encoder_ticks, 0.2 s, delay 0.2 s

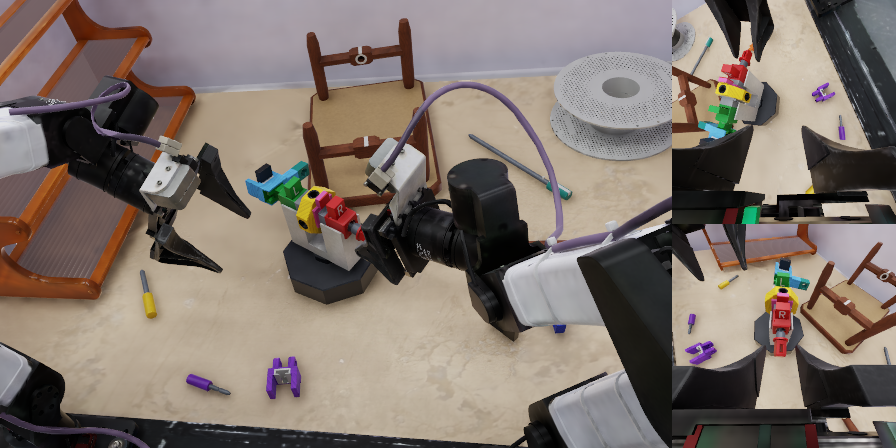R joints 28 68 16 39 -31 -13, 252 -79 125, 50 84 -22, 87 -48 11, 46. L joints -20 79 57 -48 55 84, 224 97 152, -12 -83 -55, -93 29 -23, 77. Camera -250 -196 701, 65 21 -73, 14 -98 -16
2369,2823,2229,2486,1699,1895,46,1820,2947,2691,1497,2669,3006,77

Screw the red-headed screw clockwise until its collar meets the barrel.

2369,2823,2229,2488,1700,1896,0,1820,2947,2691,1497,2669,3006,77
